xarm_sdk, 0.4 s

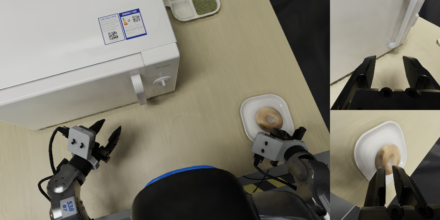R 131 -284 75, 60 -12 -79, 69 -42 59, 11. L 245 124 133, 68 -62 -39, -62 -77 14, 43. Camera 109 22 708, 24 -6 -97, -26 -97 0
right.set_servo_cartesian([131.4, -284.2, 75.3, 143.2, -9.7, 66.2])
right.set_gripper_position(118)
left.set_servo_cartesian([245.1, 124.1, 133.5, 160.5, -65.5, -21.0])
left.set_gripper_position(444)

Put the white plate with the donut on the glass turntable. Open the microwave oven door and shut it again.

right.set_servo_cartesian([112.7, -279.3, 73.1, 139.9, -4.2, 71.4])
right.set_gripper_position(119)
left.set_servo_cartesian([249.8, 100.1, 130.2, 165.9, -70.2, -23.5])
left.set_gripper_position(437)
